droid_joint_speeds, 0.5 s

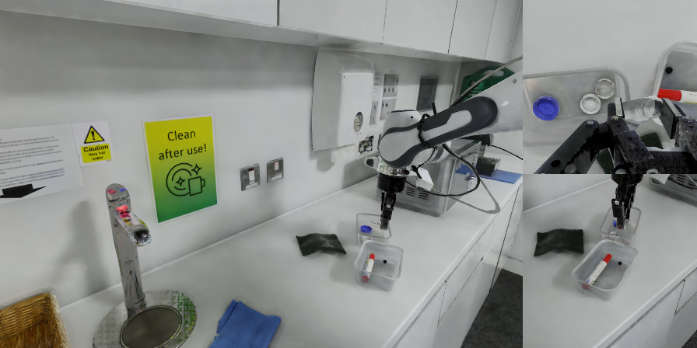R joints -23 5 8 -117 1 123 -46, 553 -143 108, 2 0 -100, -50 86 -1, 41. Camera 143 647 523, 76 -58 -30, -61 -79 -1

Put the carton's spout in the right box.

[-0.05, 0.42, -0.06, 0.33, -0.02, 0.08, -0.22, 1.00]
